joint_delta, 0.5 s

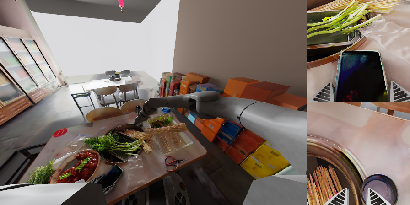R joints 6 -5 -101 -61 100 -36 -19, 493 168 67, 42 38 -82, 67 -74 0, 25. L joints 142 15 -29 -127 -8 3 -41, 76 284 21, 64 -42 -65, -54 -84 0, 78. Base. Camera -119 26 664, 86 -3 -51, -3 -100 0

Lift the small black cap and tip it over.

R488540487581476505550499 L516497482476489503496514 B500500500
